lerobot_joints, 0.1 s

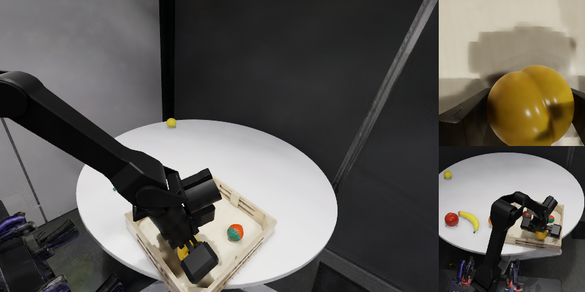R joints -34 114 66 -21 -5 -16, 357 -223 38, 34 -12 -93, -30 -95 2, 53. Camera 127 -410 475, 75 47 -47, 58 -81 11
{"j1.pos": -34.1, "j2.pos": 114.2, "j3.pos": 65.9, "j4.pos": -20.8, "j5.pos": -5.1, "j6.pos": -16.1, "grip.pos": 62}

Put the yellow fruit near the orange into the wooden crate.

{"j1.pos": -34.0, "j2.pos": 114.9, "j3.pos": 65.7, "j4.pos": -19.7, "j5.pos": -4.8, "j6.pos": -16.3, "grip.pos": 49}
